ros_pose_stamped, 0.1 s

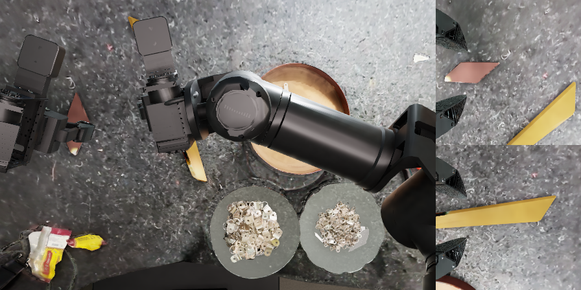R 423 29 90, 23 1 -97, 22 -98 4, 62. L 388 221 90, 19 -7 -98, -35 -94 0, 65. Camera 306 6 873, 4 -8 -100, -1 -100 8
right_pose: {position: {x: 0.4226, y: 0.0288, z: 0.0896}, orientation: {x: 0.987, y: 0.110, z: 0.115, w: 0.008}}
right_gripper: {position: 0.0616}
left_pose: {position: {x: 0.3878, y: 0.2208, z: 0.0899}, orientation: {x: 0.980, y: -0.174, z: 0.098, w: 0.019}}
left_gripper: {position: 0.0648}

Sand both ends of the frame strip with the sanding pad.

finished: true
